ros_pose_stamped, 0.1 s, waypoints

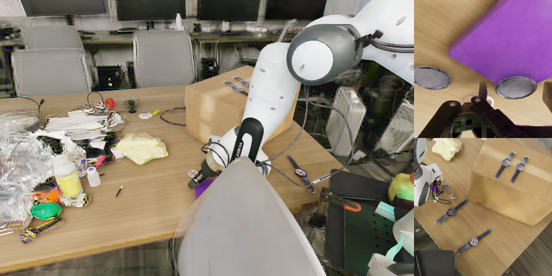R 644 -104 17, 54 -9 -84, 18 98 0, 58. Camera 309 544 700, 35 -76 -55, -90 -43 3
pose: {position: {x: 0.6439, y: -0.1036, z: 0.0167}, orientation: {x: 0.085, y: 0.955, z: -0.024, w: 0.283}}
gripper: {position: 0.0580}

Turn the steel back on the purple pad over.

pose: {position: {x: 0.6435, y: -0.1043, z: 0.0163}, orientation: {x: 0.084, y: 0.955, z: -0.024, w: 0.285}}
gripper: {position: 0.0541}
